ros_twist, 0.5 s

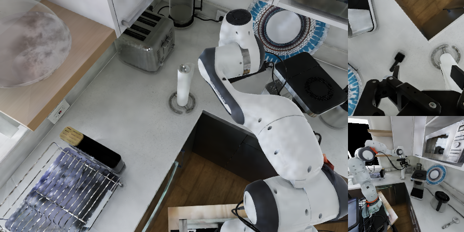R 581 51 336, 13 -10 -99, -29 95 -14, 87. Camera 7 275 1143, 45 -1 -89, -3 -100 0

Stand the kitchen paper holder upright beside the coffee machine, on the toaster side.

twist: {linear: {x: 0.059, y: 0.234, z: 0.017}, angular: {x: 0.26, y: -0.10, z: 0.33}}
gripper: {position: 0.087}
